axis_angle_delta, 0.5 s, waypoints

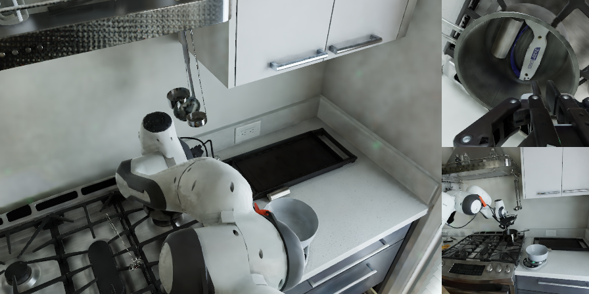R 782 210 187, 32 12 -94, -86 44 -24, 14. Camera -50 46 1035, 76 -3 -64, -4 -100 0

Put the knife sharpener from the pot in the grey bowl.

position: 2.9 -1.0 -0.8; rotation: 0.22 -0.57 0.79 5.7; gripper: 1.4
